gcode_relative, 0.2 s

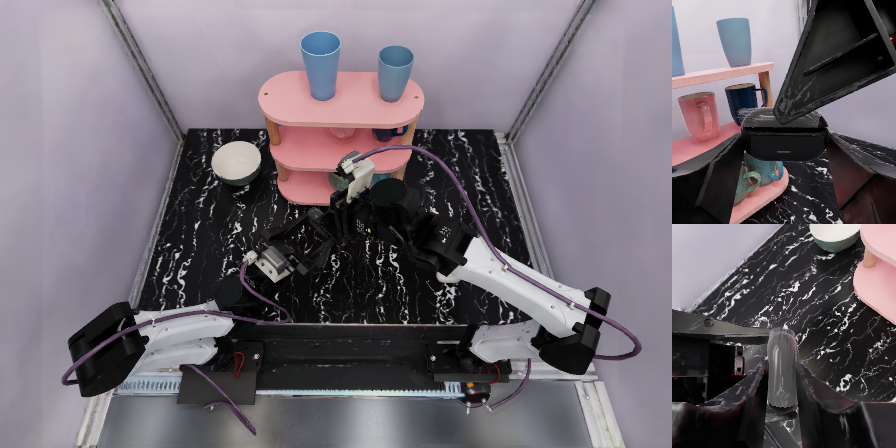R 210 43 349, 55 77 -34, 72 -64 -27, 23. L 203 57 319, 59 -62 52, -67 -73 -11, 68. Camera -167 14 973, 50 1 -87, 1 -100 -1

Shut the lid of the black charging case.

T1 G91 G1 X-1.7 Y1.8 Z-0.6 A-4.6 B-4.8 C-0.5 S18.2
T2 G91 G1 X0.0 Y-0.1 Z0.1 A0.0 B0.0 C0.0 S27.8
